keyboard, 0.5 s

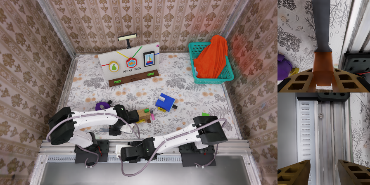R -73 876 131, -45 88 15, 3 -15 99, 37. L -168 877 251, -31 95 3, -2 3 -100, 18. Camera 949, -2 87 49, 100 3 0

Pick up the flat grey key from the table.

L> a32 f12 w53 x15
